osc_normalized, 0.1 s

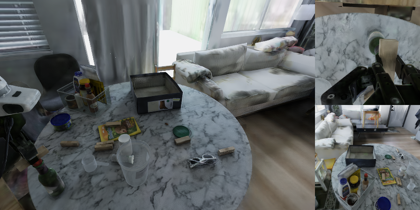R 242 -71 193, 0 0 -100, -5 100 0, 25. Camera 225 -511 567, 67 46 -58, 57 -82 2

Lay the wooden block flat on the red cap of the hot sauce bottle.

[0.000, 0.000, 0.016, 0.000, 0.000, 0.000, 1.00]
